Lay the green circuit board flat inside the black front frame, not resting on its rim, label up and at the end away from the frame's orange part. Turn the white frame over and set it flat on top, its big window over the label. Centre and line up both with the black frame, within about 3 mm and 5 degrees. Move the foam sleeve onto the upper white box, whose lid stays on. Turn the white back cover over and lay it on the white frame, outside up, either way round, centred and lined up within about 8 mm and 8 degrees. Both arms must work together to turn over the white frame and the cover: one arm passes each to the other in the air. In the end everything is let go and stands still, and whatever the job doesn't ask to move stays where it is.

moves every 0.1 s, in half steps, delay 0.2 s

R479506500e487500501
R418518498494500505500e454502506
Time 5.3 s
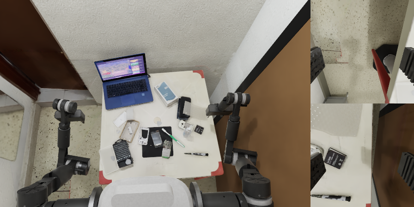C567 R593808364501600503600499504080e603790296 L376809353499600501600501507080e379791286

R345530494490500506500e413500508
R281532483490498506500e379496509
R240520469491494505500e358486506
R228502456494492502500e350476503
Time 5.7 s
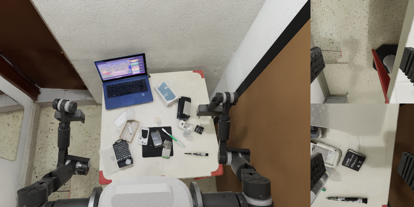C567 R568815362499600498600501499080e589789296 L376809353499600501600501507080e379791286

R237484445500490500500e354466499
R268470441504490499500e371462494
R320466446507492499500e400466493
R387472464506492500500e438476494
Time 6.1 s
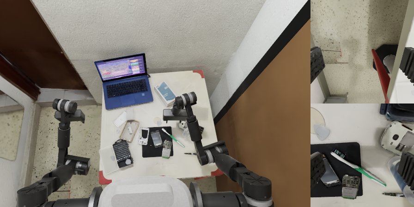C567 R513813352500600498600500501080e563785296 L376809353499600501600501507080e379791286

R451486482503494500500e473488497
R485494492
R493496495
R495498497
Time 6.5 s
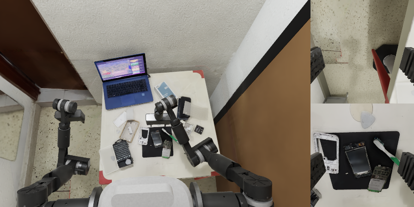C567 R503811349500600500600500503080e555783294 L376809353499600501600501507080e379791286

R495498497
R497498497
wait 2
R508516485500504500500e512516487
R533558441501514499500e548552449
R559600383501524499500e588588403
R572616337499524499500e611596372
R565598327496518498500e607576370
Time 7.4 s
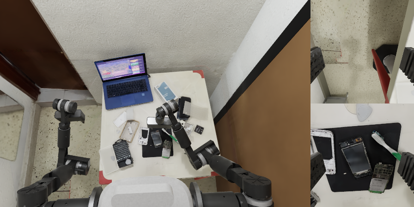C567 R510823334500600502599500490080e565791283 L376809353499600501600501507080e379791286

R546560371497510500500e575546407
R522526440e534518457
R506508486
hold
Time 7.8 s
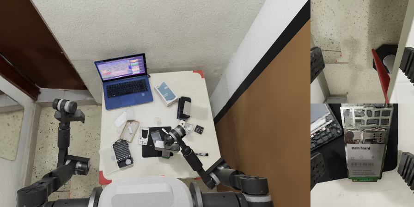C567 R517834312500600500599500484080e577801268 L376809353499600501600501507080e379791286

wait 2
R503510500e504502496
R507528502e515504490
R510532499e516506488
R509518498e509502492
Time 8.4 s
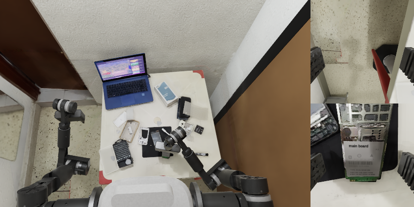C567 R517835313500600502599501483080e579802266 L376809353499600501600501507080e379791286

R501506499
hold
hold
hold
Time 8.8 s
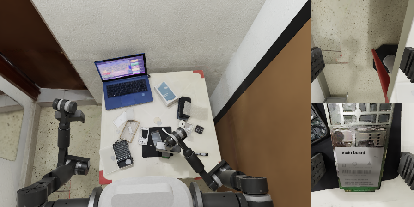C567 R518838313500600501599500483080e580802265 L376809353499600501600501507080e379791286

hold
R499502499e500500500
R496504496e501500499
R495504494e500500500
R497502497e500500500
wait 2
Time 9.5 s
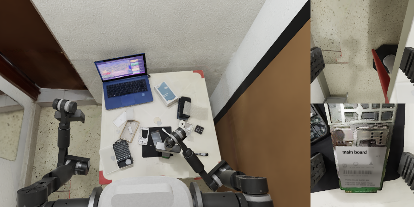C567 R518838313500600501599500483080e580802265 L376809353499600501600501507080e379791286

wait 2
R500502500500500500460
R500502500500500500460
R499498499500500500475
R500498497500500500490
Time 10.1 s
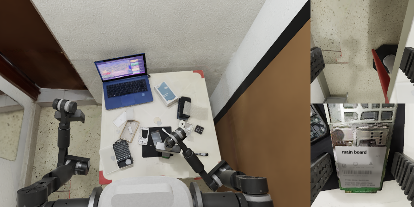C567 R518838313500600502599500483050e580802265 L376809353499600501600501507080e379791286

R500500500500500500490
R500500500500500500491
R500488500
R500476500
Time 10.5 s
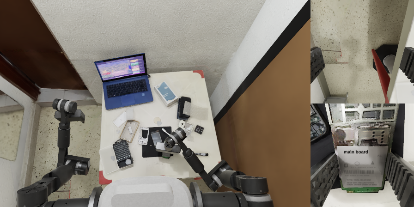C567 R518838312500600501599500483050e580802266 L376809353499600501600501507080e379791286

R499476511500494500490
R499480523500488500490e513488545
R499474541500480500490e516480569
R504466558501470499490
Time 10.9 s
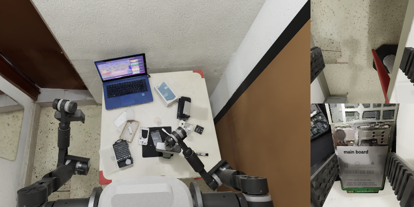C567 R517834313499600500599501488050e580800270 L376809353499600501600501507080e379791286

R502462565503468500490
R501460564501470501490
R502460562500470500490
R502462562501470499490e510458577
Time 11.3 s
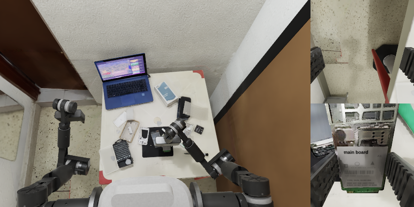C567 R517826326499600500599501515050e582794286 L376809353499600501600501507080e379791286

R501470550501478499490e512464562
R504478537501486499490
R500488518500492500490
R501496507
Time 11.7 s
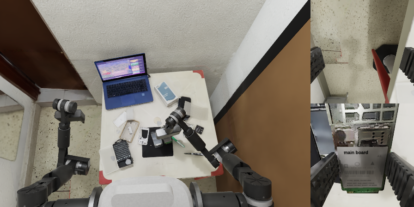C567 R518821334500600500596500529050e583789295 L376809353499600501600501507080e379791286

hold
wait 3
R487506498e500498503
R459524493504500502490e501488516
R436544485e501478528
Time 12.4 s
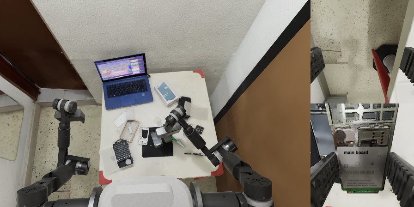C567 R517821335500600500596500529050e583787298 L376809353499600501600501507080e379791286

R436556479501500501490e501470537
R449554481e502470536
R474538489500502497490e499478525
R492514497e498490513
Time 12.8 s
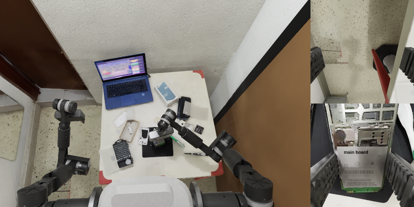C567 R504833331498600501596502528050e584783303 L376809353499600501600501507080e379791286

hold
hold
hold
hold
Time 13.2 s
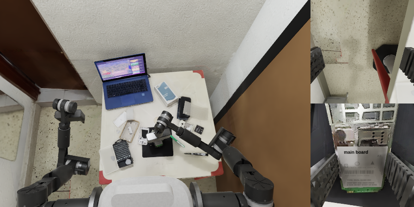C567 R503834331499600501596501527050e584782305 L376809353499600501600501507080e379791286

R500506497e501502499
R498518494e502504496
R499520493e502504496
R500510494e501502499
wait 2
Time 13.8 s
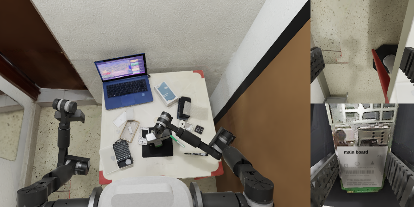C567 R502836330498600502596501528050e584782305 L376809353499600501600501507080e379791286

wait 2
R499500501e500500500
R499502501e499498501
Re499498501
Re499500501
hold
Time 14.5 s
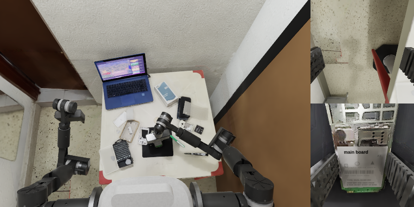C567 R503836330499600502596501527050e584782305 L376809353499600501600501507080e379791286

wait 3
R500500500500500500514
R500500500500500500509
hold
hold
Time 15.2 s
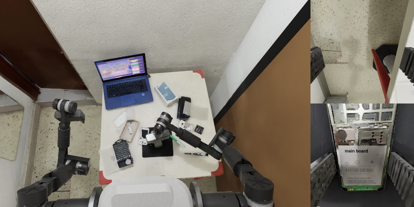C567 R503837330499600502596501527060e584782305 L376809353499600501600501507080e379791286

hold
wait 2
R499488501
R499476501
R499450501500500500521
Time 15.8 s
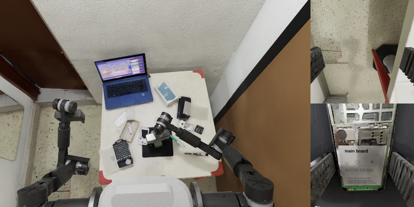C567 R503836330499600501596501527059e584781306 L376809353499600501600501507080e379791286

R500428500500500500521
R498452504501500501508
R497486505
hold
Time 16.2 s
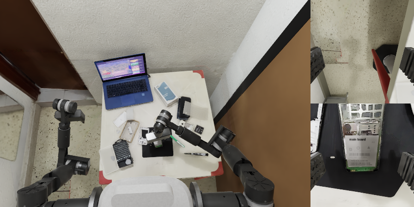C567 R503826330499600502596501528080e583779307 L376809353499600501600501507080e379791286

hold
hold
R528488499e528496507
R591462491e588484521
R644444484500500497500e634468528
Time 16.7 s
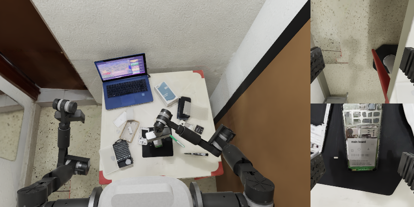C567 R503825329498600501596502528080e588778309 L376809353499600501600501507080e379791286

R628454488500500494500e618468521
R564482499e556482509
R517496504
hold
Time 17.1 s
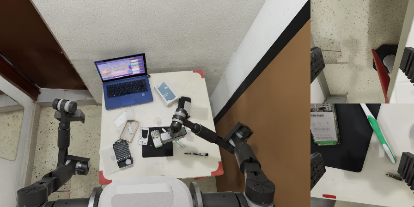C567 R526816326500600500596500528080e603774312 L376809353499600501600501507080e379791286

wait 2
L510504502e503500500
L539512508499502499500e513502502
L580522512497506500500e525502504
L621532513497508500500e537504505
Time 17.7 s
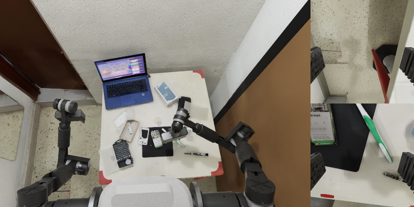C567 R526816326500600500596500528080e605774312 L378810354499600501600501507080e380791286

L654538507496512498500e547504504
L677542495496514498500e555502505
L697542480497512500500e562502504
L705540462497514500500e568500501
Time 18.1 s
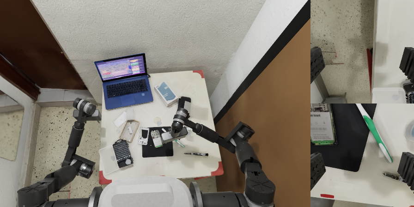C567 R526816326500600500596500528080e605774312 L408817356499600499600501501080e388791287

L703536448499514499500e569498500
L692530436500512497500e568496498
L674524428501512499500e565494498
L650518428501510499500e558492499
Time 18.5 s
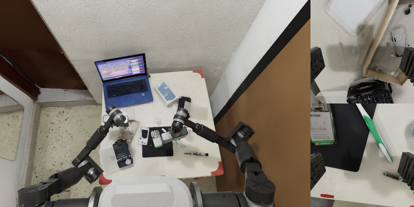C567 R526816326500600500596500528080e605774312 L450825346500600499600500494080e401791288

L623514433501510499500e550492499
L588508448503508500500e538494498
L551504468e526496499
L521502487e511498501
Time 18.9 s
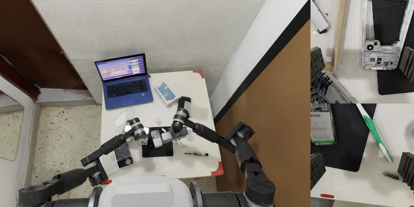C567 R526816326500600500596500528080e605774312 L475828333500600500599500488080e410790287

L506500498
hold
hold
hold
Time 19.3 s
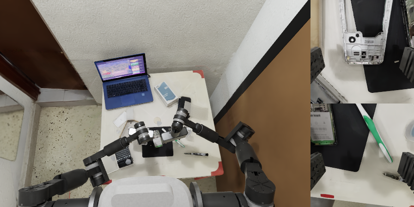C567 R526816326500600500596500528080e605774312 L478828331500600500599500488080e412790287

L500518500e497502497
L500550503e488508492
L497556503e486510491
L494532500e492506494
L497508500
hold
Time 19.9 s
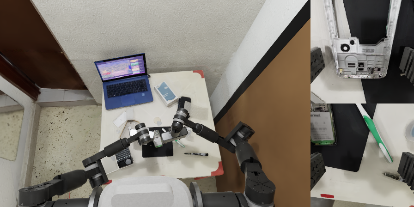C567 R526816326500600500596500528080e605774312 L479837332500600500599500488080e411791286

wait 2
L501504499e501500499
L503510500e503502497
L504510502e503502497
L503506500e501500499
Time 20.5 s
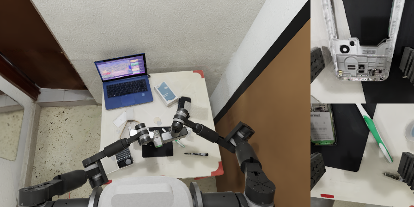C567 R526816326500600500596500528080e605774312 L479838332500600501599500488080e411791285

L500500500
hold
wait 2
L500500500500500500471
L500500500500500500471
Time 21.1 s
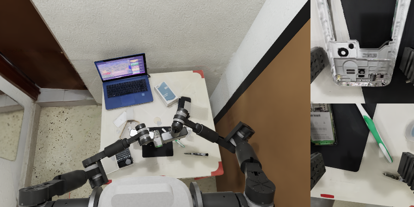C567 R526816326500600500596500528080e605774312 L479838332500600500599500488080e411791285

L500500500500500500486
L500500500500500500490
L500500500500500500490
L500500500500500500490
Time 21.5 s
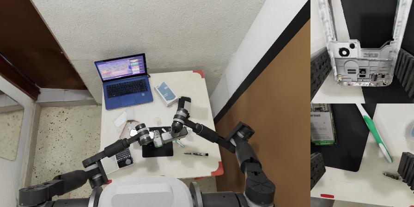C567 R526816326500600500596500528080e605774312 L479838332500600500599500488062e411791285

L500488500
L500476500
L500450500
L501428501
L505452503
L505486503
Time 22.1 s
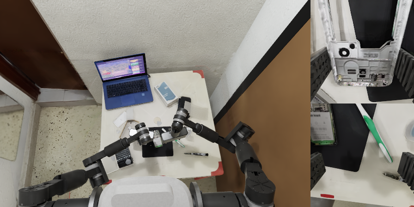C567 R526816326500600500596500528080e605774312 L478830331499600500599501487062e412790286

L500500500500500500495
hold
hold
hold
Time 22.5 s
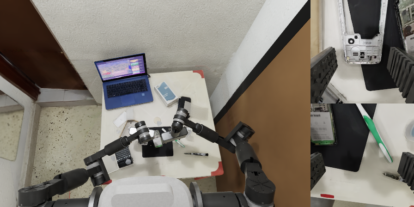C567 R526816326500600500596500528080e605774312 L479827332500600501599500487053e414789288

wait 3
L500500500500500500528
L500500500500500500528
L500500500500500500514
hold
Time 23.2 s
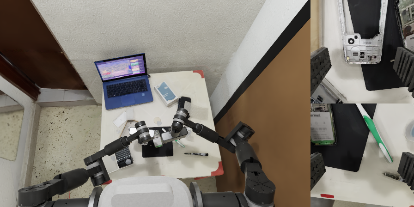C567 R526816326500600500596500528080e605774312 L479827332500600501599500487080e414789288

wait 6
L500522503e496504496
L500562508e488510489
L497570508e485512489
L493538501e492506494
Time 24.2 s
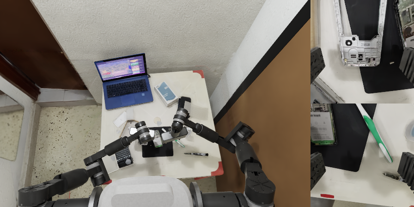C567 R526816326500600500596500528080e605774312 L480832333501600501599499487080e413789287

L496510498
hold
hold
hold
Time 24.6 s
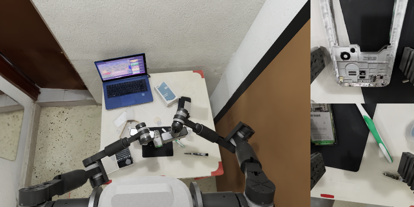C567 R526816326500600500596500528080e605774312 L479838333500600500599500488080e412790286

L501502501e500498503
L502504506e500498506
L501504507e500496506
L501502504e500498503
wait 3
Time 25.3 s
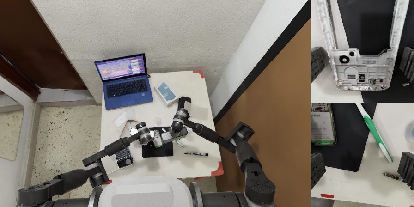C567 R526816326500600500596500528080e605774312 L479838334500600500599500488080e412790286

hold
L500502500500500500471
L500500500500500500471
L500500500500500500486
L501500499500500500489
L500500500500500500489
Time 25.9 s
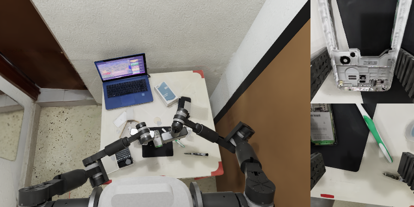C567 R526816326500600500596500528080e605774312 L479838334500600500599500488062e412790286

L500500500500500500490
L500488500
L500476500
L500450500
L501428501
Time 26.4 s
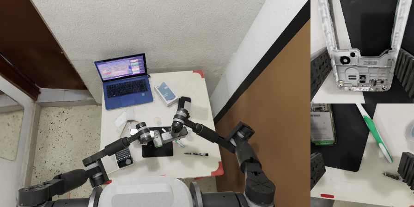C567 R526816326500600500596500528080e605774312 L479837334499600500599501487062e412789287

L505452503
L505486503
hold
hold
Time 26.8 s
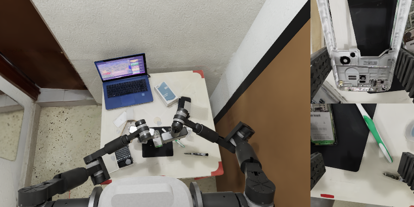C567 R526816326500600500596500528080e605774312 L479827334500600501599500487062e414788289

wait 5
R490496501504496504500 L494492500495496497490
R483490502507494507500 L493484501489492494490
R473480506512492511500 L487472504481484490490
R461474508516488515500 L483462505474478489490
R457470509519486518500e507478517 L483458507472476487490e484480533
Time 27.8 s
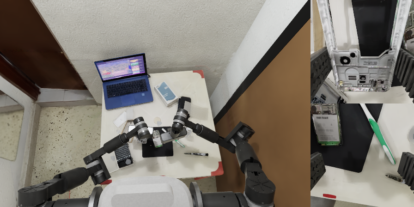C567 R521813327493600507595504532080e605772313 L476824333505599489600494496062e413786291

R457470509520486517500e510474520 L485458508474478486490e471478539
R461470511520486514500 L475458514477478489490
R458472508519486515500 L477458510474478489490
R458472508517486517500 L481458509472478487490e471482528
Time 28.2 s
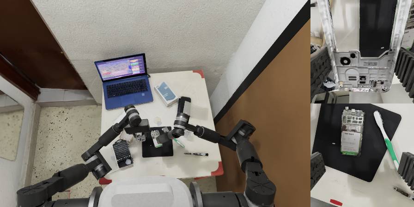C567 R511807329479596520590511543080e606770316 L473815334518594471598486515062e410783296

R458470508517486517500e512476516 L483458507473478484490e459482532
R458470508517488517500e517456531 L474460513474478486490
R461470511520488517500 L477460510474478486490
R461470511520486517500 L480460507474478486490e464492516
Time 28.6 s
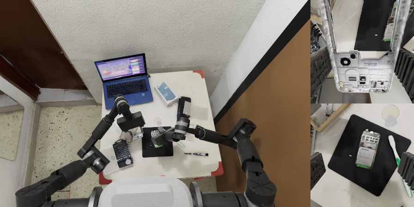C567 R502801330466590528584515552080e607765319 L470807335532585458593481532062e406781299

R464470511520486514500 L480458507473478484490e452492516
R462470512520486514500 L472462511472478487490
R460470512520486514500 L477460510474478486490
R461470511520486514500 L480460507474480483490e464500502
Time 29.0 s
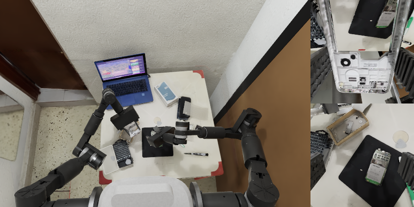C567 R492794332451579537575517564080e610750327 L466797336551568447583480553062e399780301

R458470508519486515500e499450523 L480460507474480483490e456502502
R460470509519486515500 L474464510473480484490
R460470509520486517500 L477462507473480481490
R460472506519488515500 L480460507474480480490
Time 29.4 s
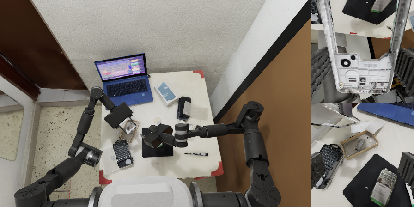C567 R483787335438566542566516573080e611743331 L462788337566549444571482568062e394781300

R459474505519488515500e496494504 L480460507474482480490e468512485
R457472506517486517500e497494503 L480462507474482480490e464514484
R460474506517486517500 L474466507474482483490
R458472508517488517500 L477462504473482479490
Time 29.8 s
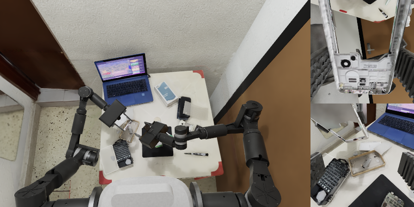C567 R475782335427554543558513581080e610743331 L459780339578530445560486578062e391783297

R460474506517488517500e494506500 L478460506476484476490
R460474506519488515500e494506500 L480462507477486475490e485518474
R460474506519486515500 L480462507476486473490e485520471
R457472506517486517500 L476466506476486473490
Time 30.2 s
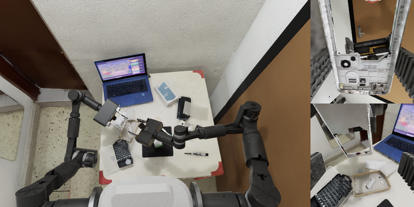C567 R467775337417537543548507587080e610744330 L454770340587505452549491587062e389787292

R458476508516488515500 L478464506476486473490
R467482505513492512500 L484472503483488481490
R478486506509494508500 L490482501488492487490
R490494501504496504500 L496490501493496493490e489506488
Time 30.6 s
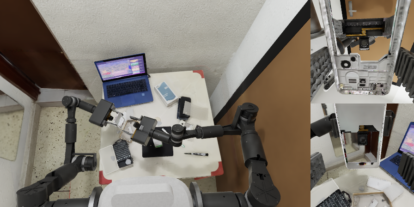C567 R458770338410522538540501592080e609747329 L450763342591483461539499592062e388790287

Le486502496
L499504499
hold
hold
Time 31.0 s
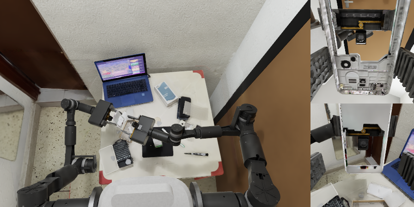C567 R457769338409520537538500593080e607748329 L449762342591478464537500593062e388792285

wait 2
R483504507500498497500e484486509
R455510524496496493500e456460526
R450504528499494493500e450452528
R472496517e472472514
R493498504
